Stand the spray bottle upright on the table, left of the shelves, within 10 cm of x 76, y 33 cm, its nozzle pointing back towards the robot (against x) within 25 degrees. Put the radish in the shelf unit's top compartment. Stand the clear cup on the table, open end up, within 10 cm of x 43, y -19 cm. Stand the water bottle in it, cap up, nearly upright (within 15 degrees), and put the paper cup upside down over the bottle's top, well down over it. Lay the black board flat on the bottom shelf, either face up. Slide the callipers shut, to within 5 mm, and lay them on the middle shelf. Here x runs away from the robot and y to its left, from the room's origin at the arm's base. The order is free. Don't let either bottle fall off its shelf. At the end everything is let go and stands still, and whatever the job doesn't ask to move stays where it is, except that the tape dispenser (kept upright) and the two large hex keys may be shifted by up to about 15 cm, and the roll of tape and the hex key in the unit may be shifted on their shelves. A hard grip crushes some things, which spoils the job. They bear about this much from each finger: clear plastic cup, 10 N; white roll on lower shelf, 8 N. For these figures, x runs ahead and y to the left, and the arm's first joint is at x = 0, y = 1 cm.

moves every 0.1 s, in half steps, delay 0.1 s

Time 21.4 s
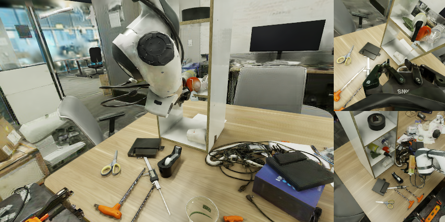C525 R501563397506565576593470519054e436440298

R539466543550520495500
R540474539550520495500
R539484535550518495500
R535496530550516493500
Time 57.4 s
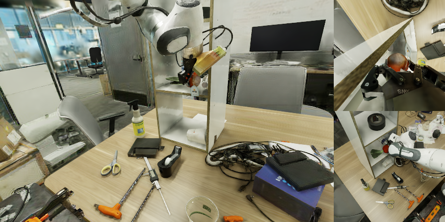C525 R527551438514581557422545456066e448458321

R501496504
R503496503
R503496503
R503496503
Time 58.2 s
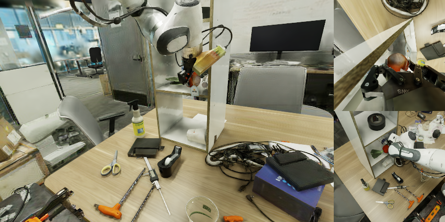C525 R527551438514581557423545455066e447458321

R501500504
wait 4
R487502476
R470502450
R460502436
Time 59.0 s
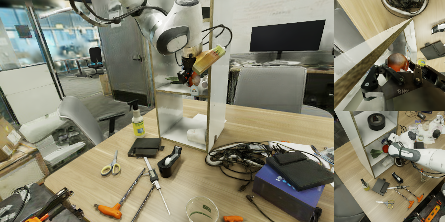C525 R527551438514581557422545455066e447457320

R449498419
R438492409504500499490
R436490410504500501490
R434476408502508506490
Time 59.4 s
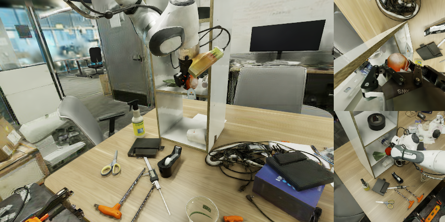C525 R522552430514582556421544456066e444452316

R434464408501514510490
R438456415499518513490
R434436418500524515490
R428420420498526515490
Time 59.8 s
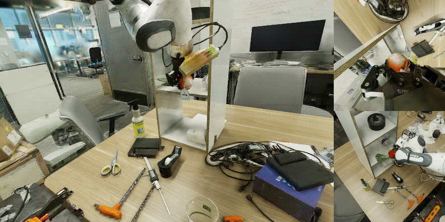C525 R515547420514583555416539462066e438445307

R426406425498526517490
R420396428498526517490
R421388432498526517490
R425384438500526516490
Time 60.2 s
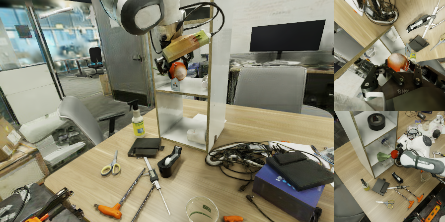C525 R508534413516584552409533474066e430438295

R425378444500528516490
R424374450502528516490
R424368463502532516490
R422364472504534515490
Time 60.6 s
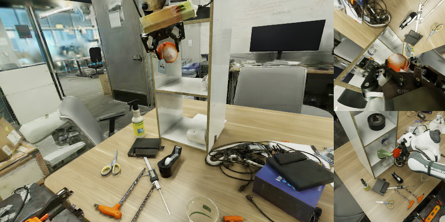C525 R499515407517585550404526489066e422434282

R426366487506536515490
R433366498508538514490
R446378517510542514490
R455390531510544514490
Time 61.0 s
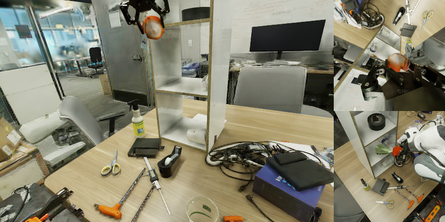C525 R487491406520584551402517511066e414433272

R468412550512546515490
R478430564514546515490
R494452578518546514490
R508470591520546513490
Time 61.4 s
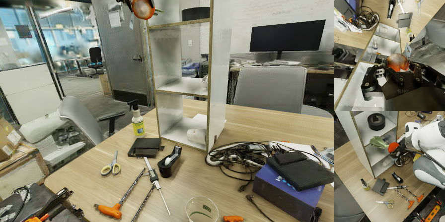C525 R482479411526581552406509533066e412433271

R526484603522544513490
R539494614526544514490
R535500592521530509490
R542502592516520506490
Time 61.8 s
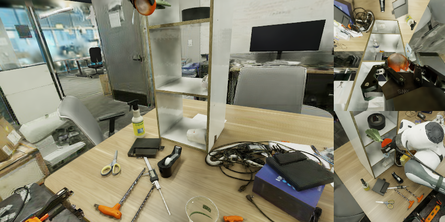C525 R484476422533578553416498555066e415433279

R546498593514514505490
R540494580511510503490
R545494587509506502490
R549496595506502500490
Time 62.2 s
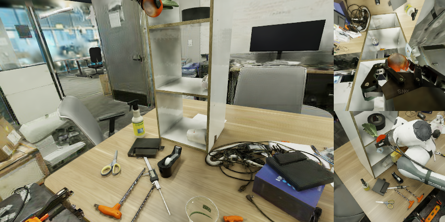C525 R489476432536576554422493562066e420434287

R542496584
R545498589
R548500593
R538500579
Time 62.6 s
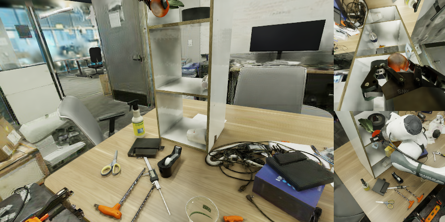C525 R496476442538574555423492563066e427437296

R537502581
R534502578
R529500575
R523500562
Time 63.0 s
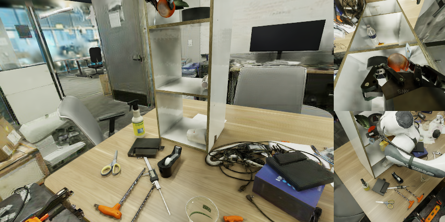C525 R502476450538574556423492563066e433442304

R519508555
R516514545
R513516540
R508514531
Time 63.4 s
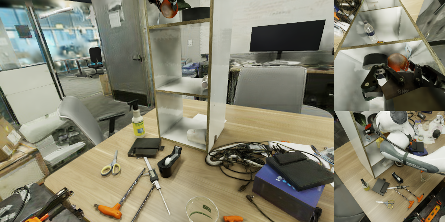C525 R505477456537574556423492563066e437446310

R504516524
R502518516
R501522512
R499522511
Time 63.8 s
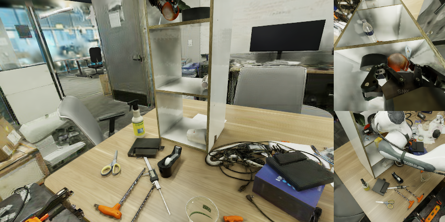C525 R506479459537574556422492563066e438448312

R498520509
R498516509
R498512509
R498510507
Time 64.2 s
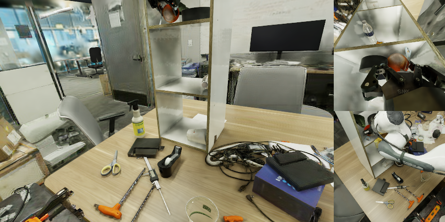C525 R506480459537575555423492563066e438448313

R498508507
R498508507
R498508507
R500506506
R500504506
R501502504
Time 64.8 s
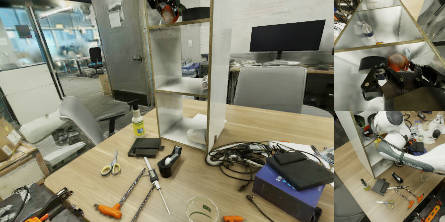C525 R506481459536575555422492562066e439448313

hold
hold
hold
hold
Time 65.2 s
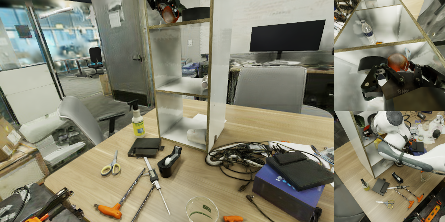C525 R506482460536575556422491562066e439449313

hold
R499500498500498500514
R499500498500498500514
R499500498500498500514
R499500498498498501509
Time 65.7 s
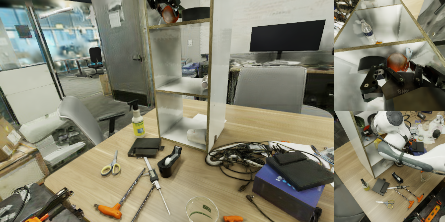C525 R506481460537574556422491562075e439449313

hold
hold
hold
hold
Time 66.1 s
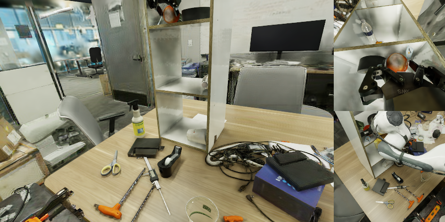C525 R506481460537574556422492562080e439449313

hold
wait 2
R487478481
R475452463
R464430445
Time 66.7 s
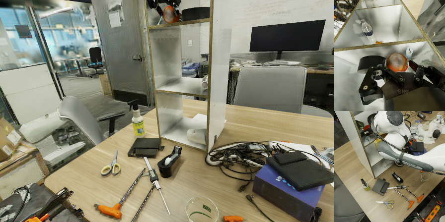C525 R506481460536574556422492562080e438448313

R456416431
R452436414489504491460
R451462404483506482460
R463516409477506475461
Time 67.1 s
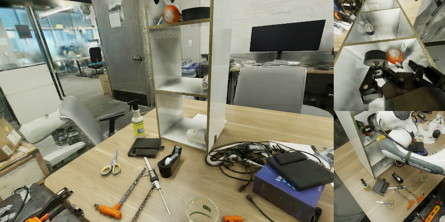C525 R501469452537574555421494562072e434443307

R475556418476508473470
R488584426479508475479
R494568446487508481488
R501568456491506482500
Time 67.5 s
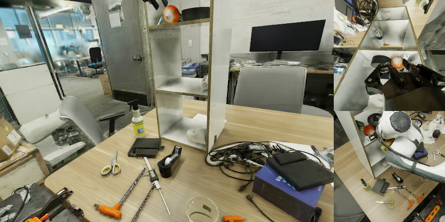C525 R498475442546576545422511562039e429439300

R505566464493504481500
R505576464492502479500
R501558475496502485500
R502560477498502484500
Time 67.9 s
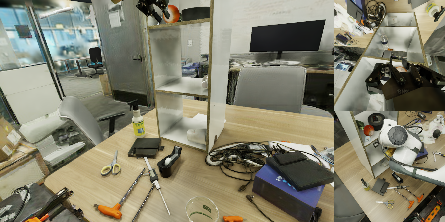C525 R499487436553576538424522561037e427438298

R504562478497500482500
R508572477495500481500
R502556485498500486500
R505560488498498486500
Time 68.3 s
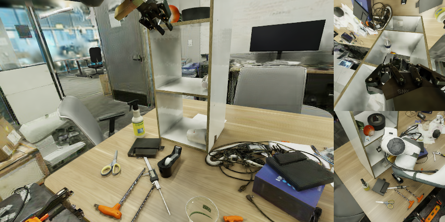C525 R502498432558574534426531560037e427438298

R511564493498498484500
R515576494495496481500
R509562502498496486500
R510568508498496486500
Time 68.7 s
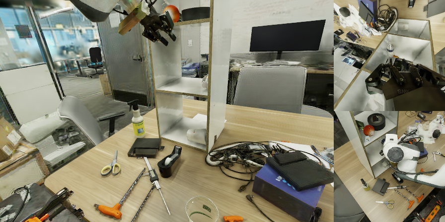C525 R505508428563572530428540557037e428438298

R515570510498496484500
R521578509495494481500
R514564513498494486500
R517566516498494486500
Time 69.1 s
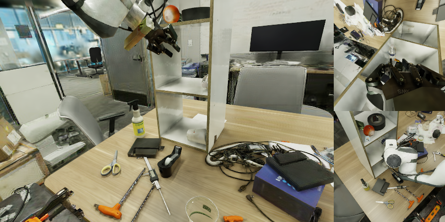C525 R509519426568568526431548554037e430440302

R524568518498492484500
R529576517495492481500
R520562519498492486500
R525564524496492485500
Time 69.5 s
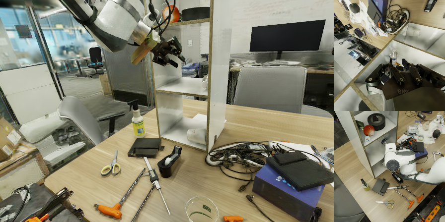C525 R514529425573564524434557549037e433443306

R533560528495492481500
R538560533494490479500
R534552534495492481500
R533544537495494483500
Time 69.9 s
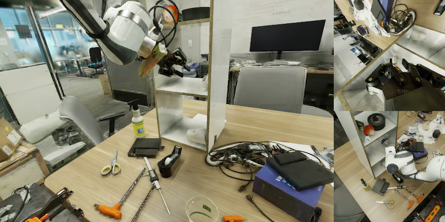C525 R519539424577560522437565543037e436446311

R531532539497494482500
R529524538497494482500
R524520535500494484500
R520516534500496485500
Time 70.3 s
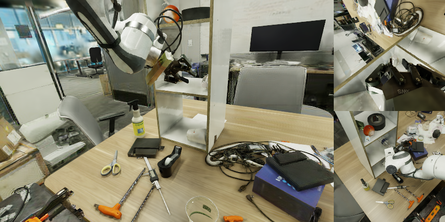C525 R525545426580556521441572537037e439450316

R515512531501496487500
R512510530503496489500
R510510530503496489500
R510510528503496489500
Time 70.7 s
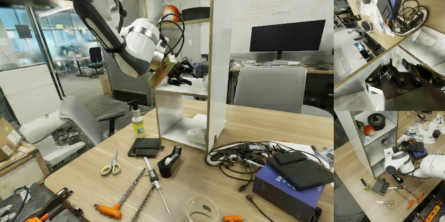C525 R527547427582553521443574535037e440453318

R508510529503496489500
R503508528504498491500
R499504527504498493500
R497500526505498495500
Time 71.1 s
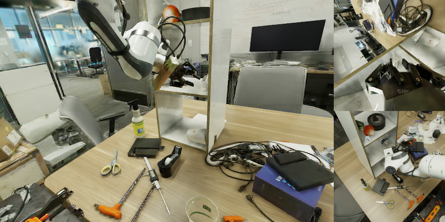C525 R529548427583551521445576533037e441454320

R494498524507498494500
R496498522505498496500
R496500522505498496500
R495500518505498496500
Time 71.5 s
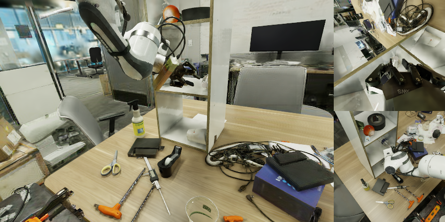C525 R529548428584551521445577533037e441454321

R497502513
R500502506
hold
hold
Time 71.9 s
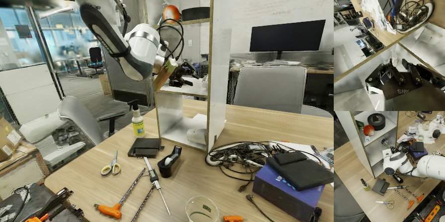C525 R529548430584549523446577534037e441455322

hold
hold
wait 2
R519512503500498500500
R539522508500496500500
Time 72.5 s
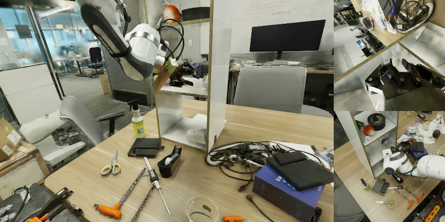C525 R529548430584549523446577534037e441456322

R553532512
R557540518
R549540522501494504500
R542534524502494506500
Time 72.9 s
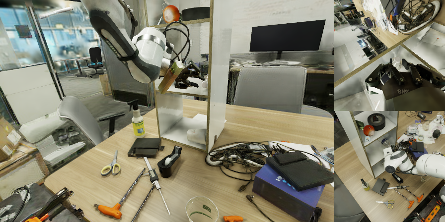C525 R536551430585547522448578534037e443459324

R531526523504494505500
R524518520501496504500
R517514516501496504500
R510512514501494504500
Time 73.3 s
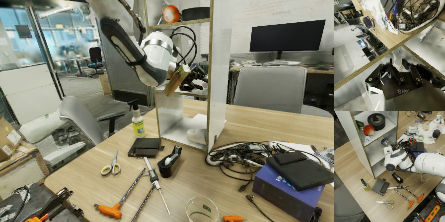C525 R540554432585547522448578534037e446462326

R507510511501494504500
R505508509501494504500
R504506507502496506463
R502506506502496506463
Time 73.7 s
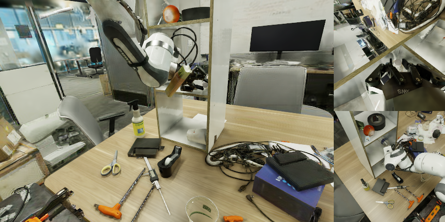C525 R541555433585547523448578534036e447463327

R502508506502496506465
R503508503499496504474
R502506501499498504475
R501504502499498502475
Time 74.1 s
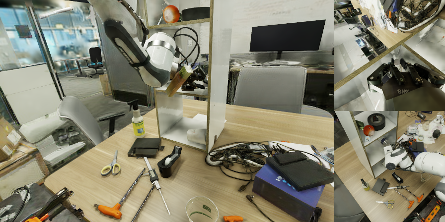C525 R542555433584548524446577534026e447464327

hold
R496502501
hold
hold
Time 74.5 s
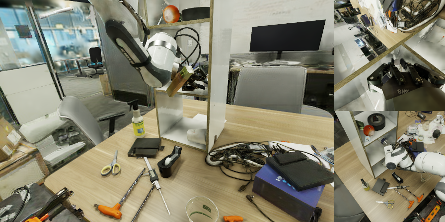C525 R542555433584549525445577534025e448464327

hold
hold
R489488505
R482472511
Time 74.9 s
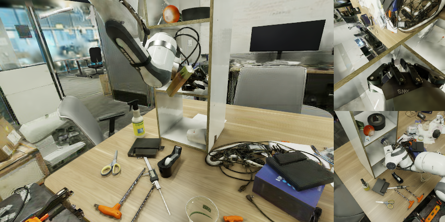C525 R542555434584549525445577533025e447464327

R475458515
R471446514
R476454504
R484462496
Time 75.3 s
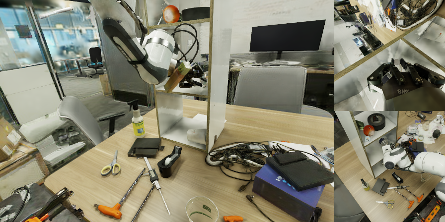C525 R539552437582550526443576532025e447463327

R492474488499506496490
R497482482499508496490
R499484482499508496490
R499484482499508496490
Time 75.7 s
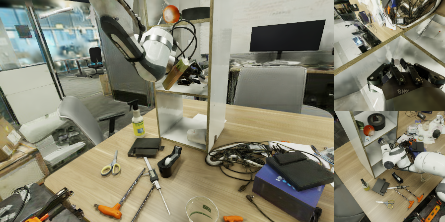C525 R538550438582550527443576532025e446462326

R496486485499506496490
R494488487
R494494487
R497498488
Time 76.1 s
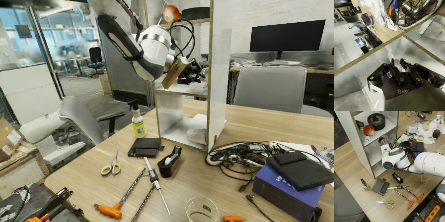C525 R537548438584549525445577533025e445462326

R502500491
R503502495
hold
R501502504
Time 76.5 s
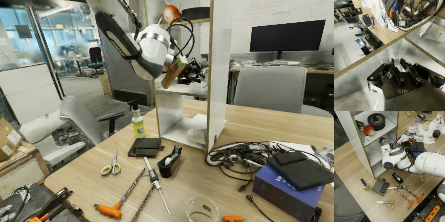C525 R537548436584549524446577533025e445461325

R500502506
R500502506
R499502504
R501502504
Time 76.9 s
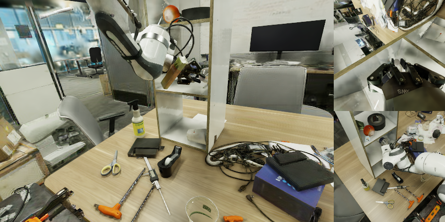C525 R537548436584549524446577533025e445461325

R501502504
R503502503
R501502504
R486502479
R469502455
